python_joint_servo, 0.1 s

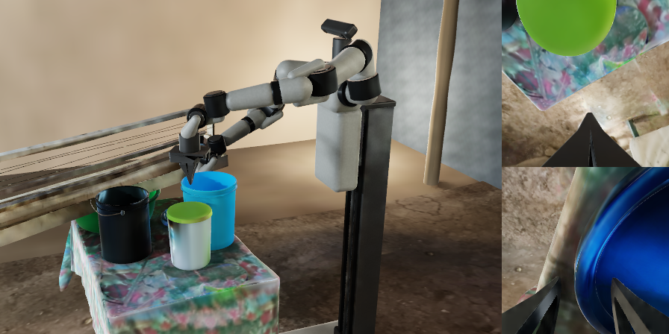R joints -3 54 -24 -108 -49 -1 -73, 399 -254 15, 1 -1 -100, 89 45 0, 41. L joints -78 35 -69 -65 -5 -10 -78, 543 206 311, 1 -1 -100, -87 49 -1, 0. Camera 880 1716 912, -30 -89 -34, -95 32 0
right.servo_j([-0.049, 0.935, -0.419, -1.884, -0.860, -0.025, -1.281])
right.gripper.move(0.041)
left.servo_j([-1.357, 0.618, -1.205, -1.136, -0.081, -0.177, -1.368])
left.gripper.move(0.000)

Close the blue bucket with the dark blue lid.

right.servo_j([-0.053, 0.929, -0.417, -1.873, -0.849, -0.030, -1.290])
right.gripper.move(0.042)
